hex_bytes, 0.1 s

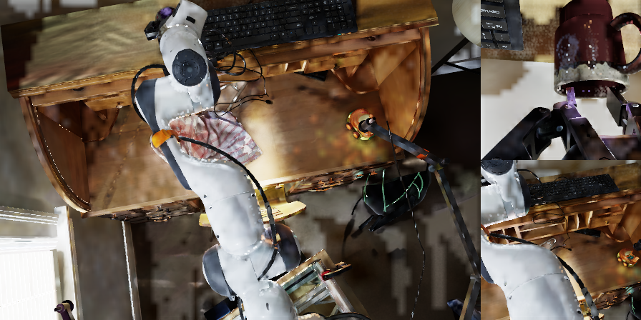R -190 865 584, -27 61 74, -94 0 -34, 38. Camera 1385, 0 98 22, 100 0 0

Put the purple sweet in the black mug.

7EF80877C7FE7D08037F7
